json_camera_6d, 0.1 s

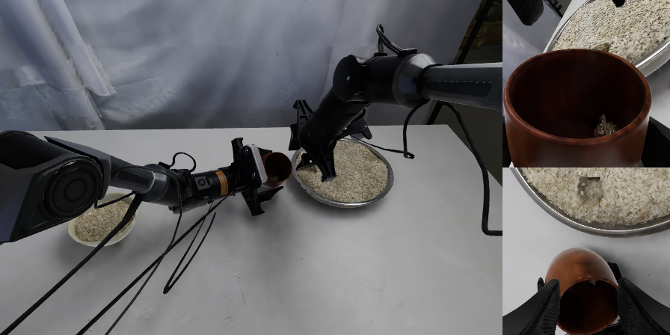R 98 -22 587, -25 44 86, 26 89 -38, 39. L 47 7 646, 78 -16 60, 28 95 -12, 75. Camera 495, -2 -74 -67
{"right": {"position": [0.098, -0.022, 0.587], "rotation": [0.934, -0.127, 0.334, 0.256, 0.890, -0.377], "gripper": 0.039}, "left": {"position": [0.047, 0.007, 0.646], "rotation": [0.555, -0.261, -0.790, 0.279, 0.953, -0.118], "gripper": 0.075}}

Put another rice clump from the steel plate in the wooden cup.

{"right": {"position": [0.181, -0.027, 0.614], "rotation": [0.989, -0.009, 0.146, 0.083, 0.853, -0.515], "gripper": 0.040}, "left": {"position": [0.047, 0.007, 0.646], "rotation": [0.554, -0.261, -0.791, 0.280, 0.953, -0.118], "gripper": 0.060}}
